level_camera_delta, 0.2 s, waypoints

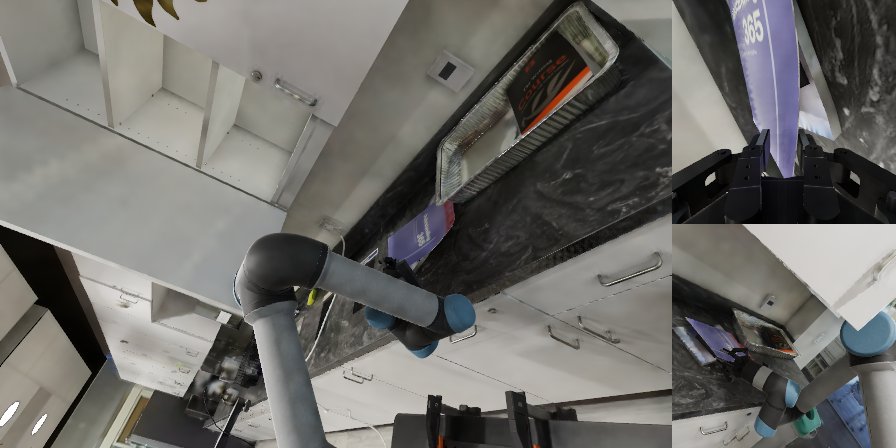R -435 453 866, 0 37 93, -38 86 -34, 24. Camera 733, -40 21 89, 47 88 0

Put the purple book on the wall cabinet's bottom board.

R499480503522512493492
